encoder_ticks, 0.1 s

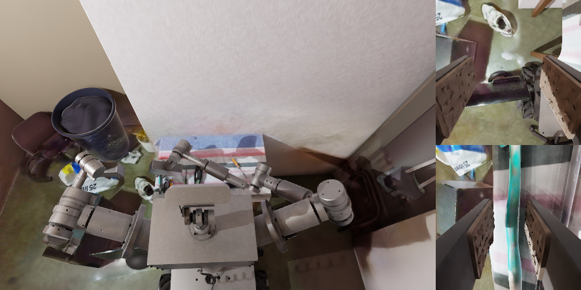R joints 158 -127 -111 -46 26 72 62, 336 256 20, 12 42 -90, 1 -91 -42, 24. L joints 87 85 -82 -137 -28 118 -39, 286 443 143, 17 0 -99, -2 -100 0, 50. Camera -191 -49 1241, 50 -1 -87, -3 -100 -1
3851,597,790,1529,2348,2866,2755,24,3033,3016,1109,491,1732,3385,1599,50

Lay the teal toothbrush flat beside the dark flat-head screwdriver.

3855,601,796,1508,2347,2890,2764,24,3033,3016,1109,491,1732,3385,1599,49
